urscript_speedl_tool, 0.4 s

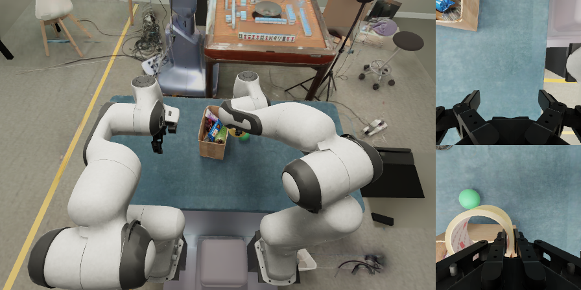R 118 907 649, -1 100 -1, -10 -1 -100, 10. L -205 835 534, 0 100 -2, -3 -2 -100, 85. Camera 1148, 2 85 53, 100 -3 0

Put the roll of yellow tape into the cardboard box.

speedl(in_tool([-0.099, -0.067, 0.003, 0.00, 0.00, 0.00]), a=5) # right
rq_move(255) # right
speedl(in_tool([0.000, 0.000, 0.000, 0.00, 0.00, 0.00]), a=5) # left
rq_move(0) # left
